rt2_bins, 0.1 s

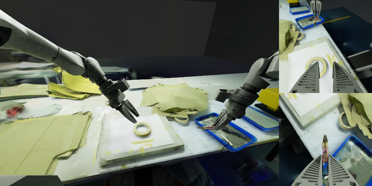R 215 -395 112, 10 22 -97, 91 -42 0, 16. L 231 42 165, -15 -63 -76, -98 21 1, 45. Base. Camera -243 23 553, 89 -1 -46, -1 -100 0

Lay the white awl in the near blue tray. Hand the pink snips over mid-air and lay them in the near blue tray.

0 128 122 128 128 128 127 255 128 135 128 128 127 129 158 128 128 128
